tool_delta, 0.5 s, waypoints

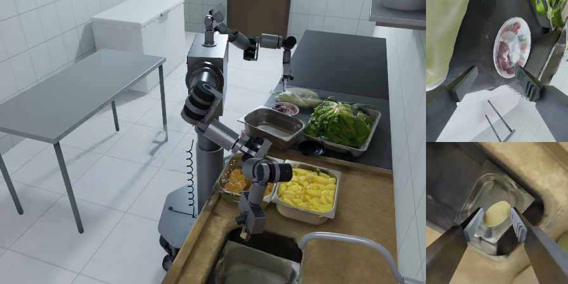R 121 1083 969, -16 99 -5, -26 1 97, 36. L 467 1094 2208, -8 79 -61, -10 -61 -78, 50. Base. Camera 1222, 0 56 83, 100 0 0

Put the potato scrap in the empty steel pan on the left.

R499506447501490500464 L500500500500499499501 B500500502
